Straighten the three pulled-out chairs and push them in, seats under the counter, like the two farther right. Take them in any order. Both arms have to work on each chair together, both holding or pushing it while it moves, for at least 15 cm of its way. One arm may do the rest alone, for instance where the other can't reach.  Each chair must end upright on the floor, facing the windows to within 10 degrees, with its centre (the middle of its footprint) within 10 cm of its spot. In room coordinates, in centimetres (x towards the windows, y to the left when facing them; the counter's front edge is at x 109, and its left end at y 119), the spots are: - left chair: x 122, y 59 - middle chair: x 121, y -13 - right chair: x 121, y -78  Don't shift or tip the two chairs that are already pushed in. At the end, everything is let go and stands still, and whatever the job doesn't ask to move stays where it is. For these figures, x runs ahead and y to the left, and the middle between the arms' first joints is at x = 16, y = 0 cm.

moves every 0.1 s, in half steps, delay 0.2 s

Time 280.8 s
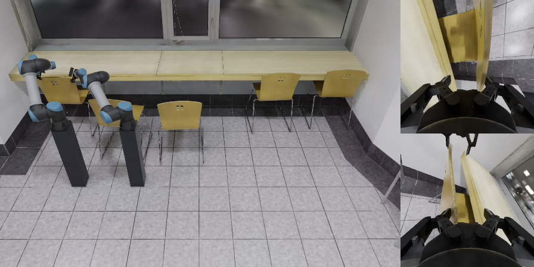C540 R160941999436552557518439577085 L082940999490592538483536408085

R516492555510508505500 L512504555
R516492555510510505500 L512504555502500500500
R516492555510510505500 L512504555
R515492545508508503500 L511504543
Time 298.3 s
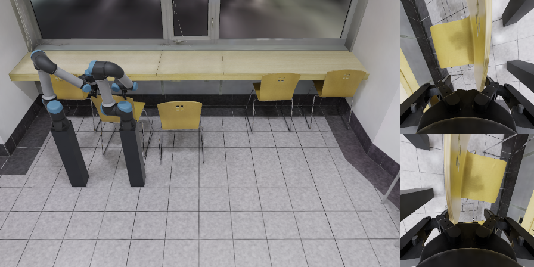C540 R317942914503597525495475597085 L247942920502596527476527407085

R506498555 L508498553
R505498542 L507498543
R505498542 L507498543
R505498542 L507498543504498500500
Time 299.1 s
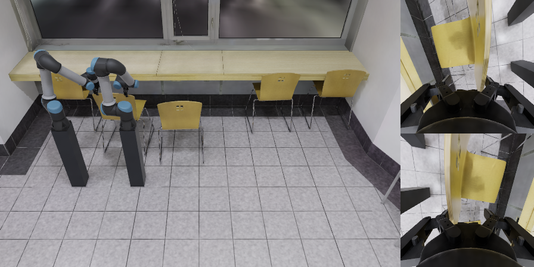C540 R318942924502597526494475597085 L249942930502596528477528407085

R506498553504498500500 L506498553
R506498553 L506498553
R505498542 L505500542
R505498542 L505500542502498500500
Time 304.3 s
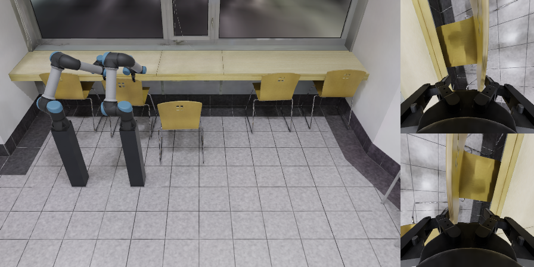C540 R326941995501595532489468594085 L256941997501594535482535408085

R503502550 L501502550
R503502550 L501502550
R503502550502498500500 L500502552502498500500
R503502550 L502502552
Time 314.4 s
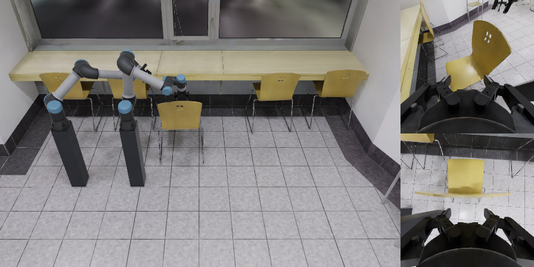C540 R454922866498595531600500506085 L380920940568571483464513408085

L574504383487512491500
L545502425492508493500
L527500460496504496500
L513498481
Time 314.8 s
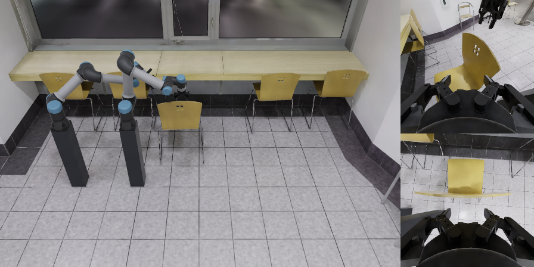C540 R454922866498595531600500506085 L395922918570565472458507410085

L507498490
L504498496
hold
hold
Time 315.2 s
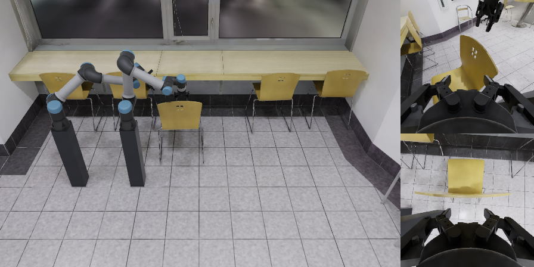C540 R454922866498595531600500506085 L396922915571565471457507410085

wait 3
R500512502
R498524504
R496536506
R492546505
R491550507
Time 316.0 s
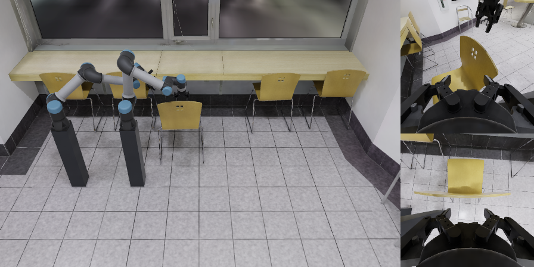C540 R455923866498595531600500506085 L396922915571564471457507410085

R489548507
R489548507500502502500
R489550507
R489552507
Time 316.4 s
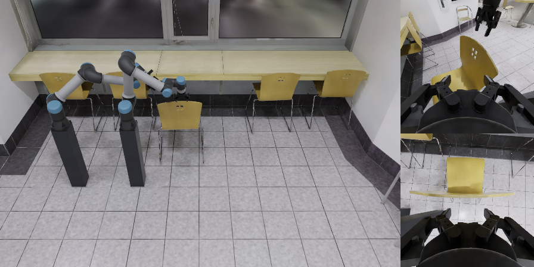C540 R454928867499595531600500506085 L396922915571564471457507410085

R489554507
R489554507
R489550507
R491540513
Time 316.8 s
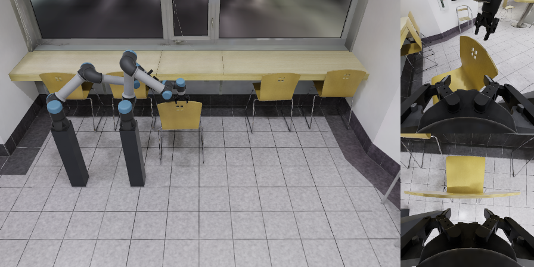C540 R453934868499595531600500505085 L396922915571564471457507410085

R491532521
R492522526
R494516526
R494512524
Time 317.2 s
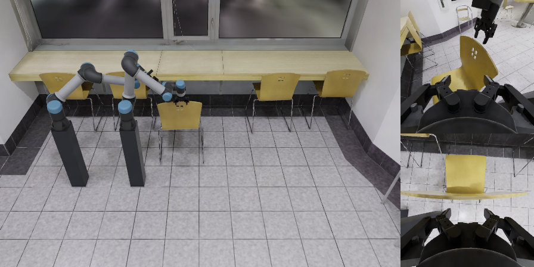C540 R453938869499595531600500505085 L396922915571564471457507410085

R494508522
R493506522500502500500
R493506522
R491504521
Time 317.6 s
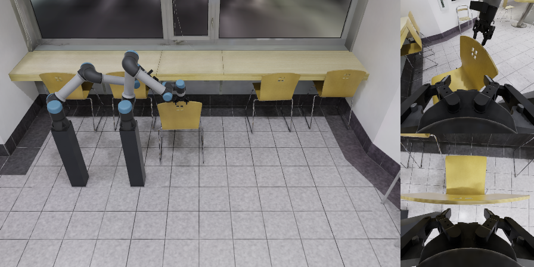C540 R452939872498595531600500505085 L396922915571564471457507410085

R487504521
R484504525500502502500
R482504527
R480504535
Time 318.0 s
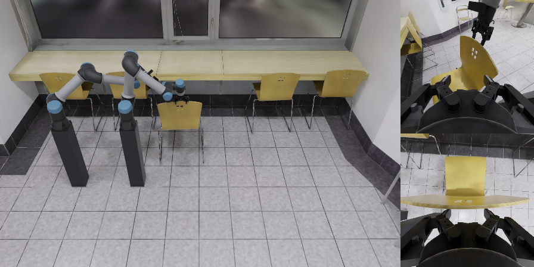C540 R452939874499595531600499505085 L396922915571564471457507410085

R477502539500504502500
R475502542
R473502546
R473500546
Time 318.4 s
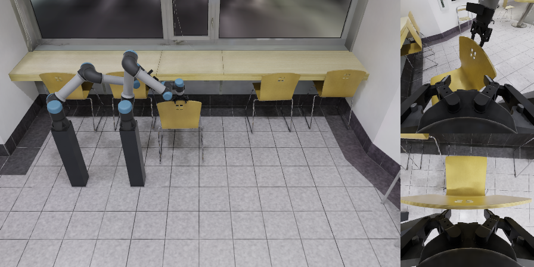C540 R450939878499595530600500504085 L396922915571564471457507410085

R473500548502502500500
R473500544
R475500546
R475500546502502500500
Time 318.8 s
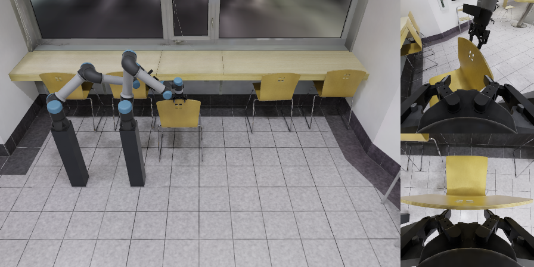C540 R447939883499595530600500503085 L396922915571564471457507410085

R475500548
R475500548
R477500549502502500500
R477500549
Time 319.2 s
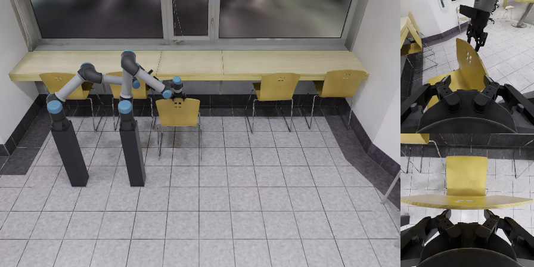C540 R445939888499595530600500502085 L396922915571564471457507410085

R477502547500502500500
R481502537
R484504535
R486504531
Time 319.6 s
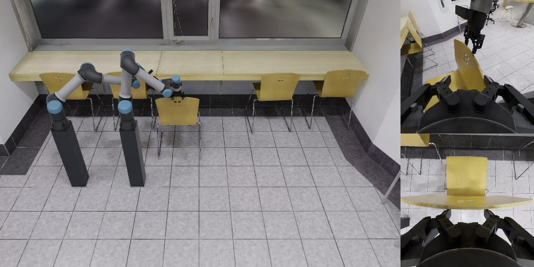C540 R443939893500595531600499501085 L396922915571564471457507410085

R488504531
R490502529
R492502530
R494502528502502502500
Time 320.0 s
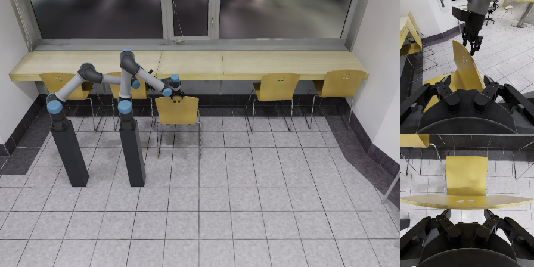C540 R441939896500595530600499500085 L396922915571564471457507410085

R494502526
R494502524
R496502522
R497502520
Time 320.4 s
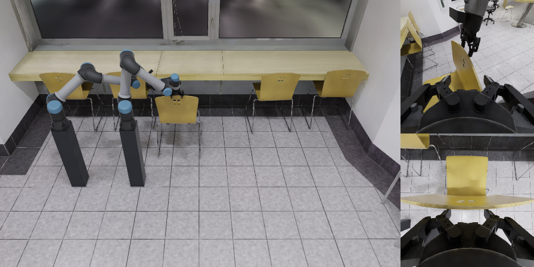C540 R441939899500595530600500500085 L396922915571564471457507410085

R497500520
R497500518
R497500516
R499500516
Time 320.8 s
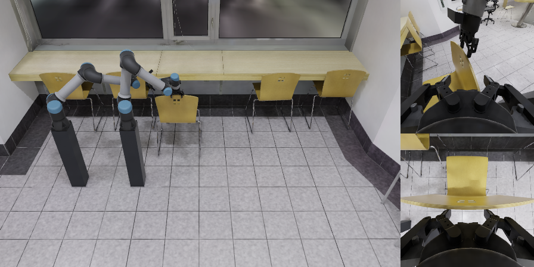C540 R440939901500595530600500500085 L396922915571564471457507410085

R499500514
R499502514
R499502514
R497502512
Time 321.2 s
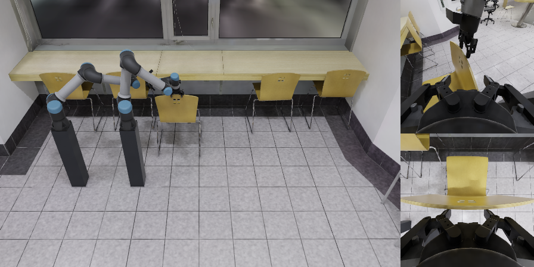C540 R440939902500595530600500499085 L396922915571564471457507410085

R497500512
R497500512
R497500512
R497500512
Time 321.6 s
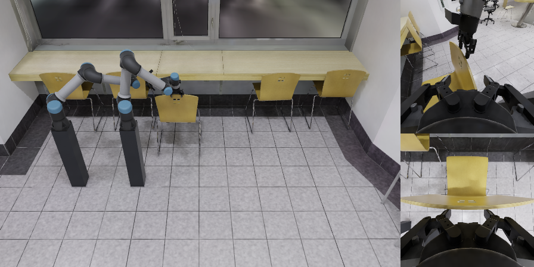C540 R440939903500595530600500499085 L396922915571564471457507410085

R497502514
R499502512
R499502510
R499502508
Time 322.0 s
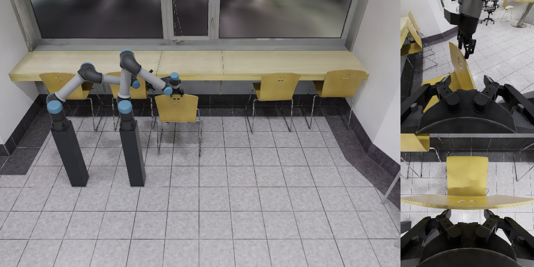C540 R440939904500595530600500499085 L396922915571564471457507410085

R500500506
R500500504
R500500504
R498500504
R498500504
R498500504
R500500504 L502512500
R500500504 L502524500
R500500504 L504536500
R498500504 L504548500
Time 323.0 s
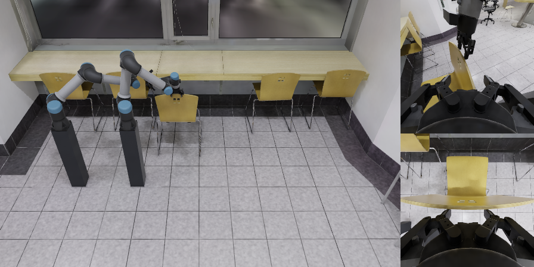C540 R440939905500595531600500499085 L396922915571564471457507410085

L504554500
L504558500
L504560500
L504558500
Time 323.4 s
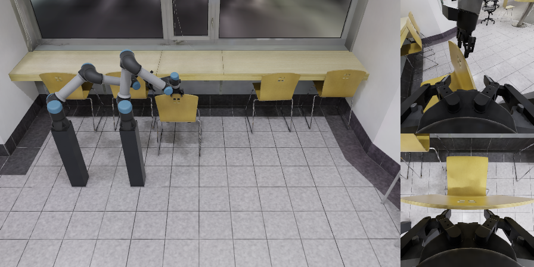C540 R440939905500595531600500499085 L397926915571564471457508410085

L504558500
L504560498
L504560498500502502500
L506560498
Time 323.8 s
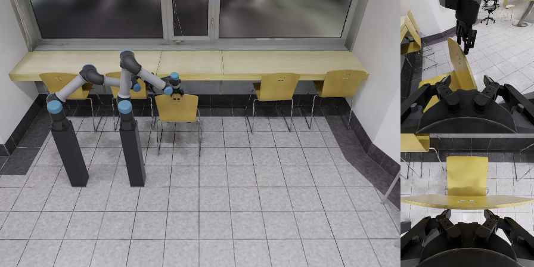C540 R440939905500595531600500499085 L397931916571564471457507410085

L506560498
L506558498
L506558498
L506554498
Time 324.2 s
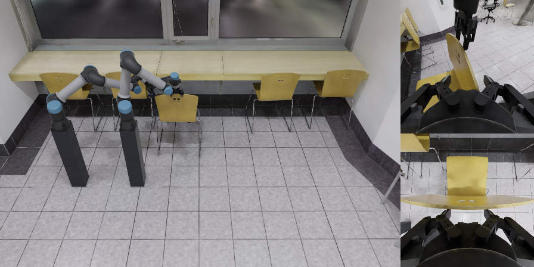C540 R440939905500595531600500499085 L397937916571564471457507410085

R498502504500502500500 L505546508
R498502504 L505536516
R500502504 L504526522
R500502502 L502518524
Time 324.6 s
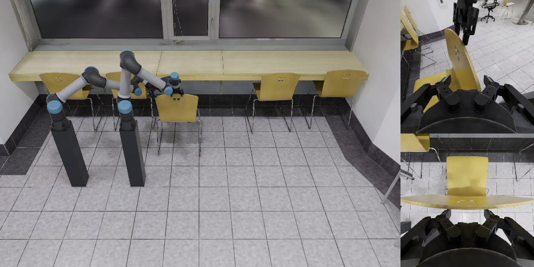C540 R440939905500595531600500499085 L398943916571564471456507410085

L502514526
L502512526
R500502506 L502510526
R499502510 L502510528
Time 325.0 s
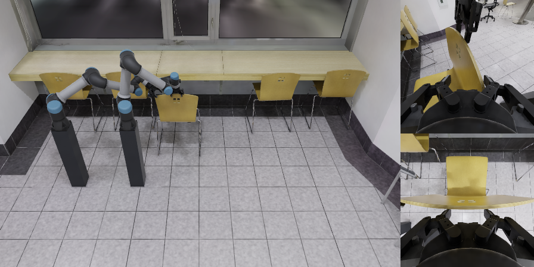C540 R440939905500595530600500499085 L398944919571564471456507410085

R501502514 L502510528
R503500518 L502510530
R504500522 L502510536502496500500
R506500526 L501508540504494500500
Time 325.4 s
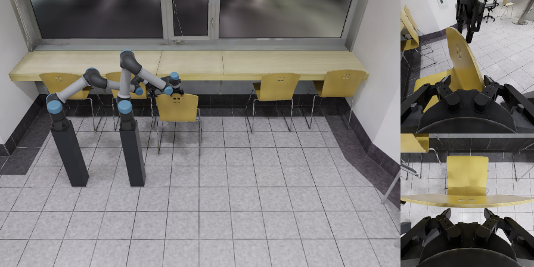C540 R440939906500595531600500499085 L399944921571564470456507411085

R506502530 L501508548506490498500
R508502533 L500508552508488499500
R508502535 L500508556510486497500
R508502537 L500506558510484497500
